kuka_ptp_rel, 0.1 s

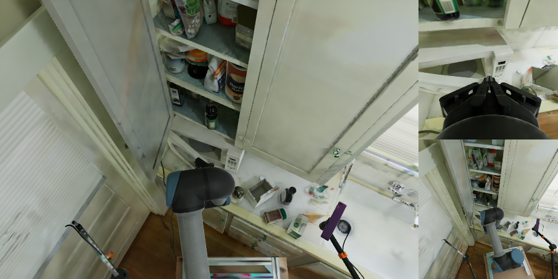R joints -171 -27 110 -212 -121 33, 627 103 284, 61 -43 -67, -58 -82 0, 1. Camera 50 111 1729, 45 0 -89, 0 -100 0

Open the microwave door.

PTP_REL {A1 0.16, A2 -0.05, A3 0.04, A4 0.17, A5 -0.17, A6 0.29}
GRIP(0.1)
